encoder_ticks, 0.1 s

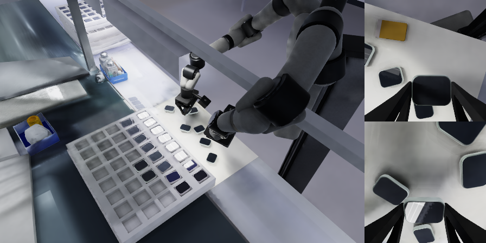R joints -35 32 -57 -97 -52 -24 -77, 403 -37 35, 0 0 -100, 27 96 0, 47. L joints -69 65 -109 -114 9 -2 -32, 209 123 79, -16 -49 -86, -95 32 0, 47. Camera 170 806 846, 20 -67 -71, -96 -29 0
1655,2414,1403,949,1457,1777,1170,47,1262,2787,803,756,2153,2025,1688,47

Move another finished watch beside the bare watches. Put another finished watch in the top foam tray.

1650,2416,1379,922,1442,1742,1171,41,1237,2821,821,748,2208,2042,1675,41
